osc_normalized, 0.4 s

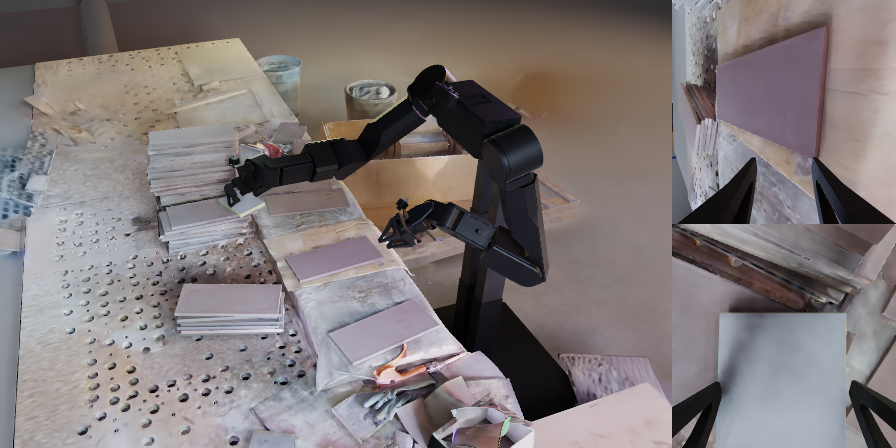R 573 -387 77, 24 -39 -89, -91 -41 -7, 100. L 231 -27 59, 72 -29 -63, -68 -10 -73, 41. Camera 934 1408 1214, -29 -77 -56, -93 35 0

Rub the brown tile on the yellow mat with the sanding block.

[0.000, 0.002, 0.014, -0.030, 0.084, -0.008, -0.99, 0.000, 0.000, 0.000, 0.000, 0.000, 0.000, 0.17]
